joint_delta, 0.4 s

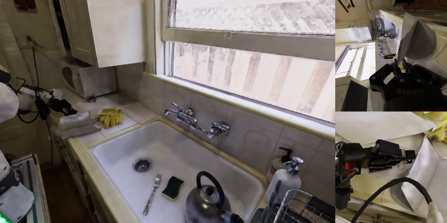R joints -82 -88 136 -48 -9 70 47, 482 -309 78, -85 -48 -21, 25 -1 -97, 18. Camera -533 -173 559, 67 -58 -47, -64 -76 2

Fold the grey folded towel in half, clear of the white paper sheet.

R507571503454554574565526
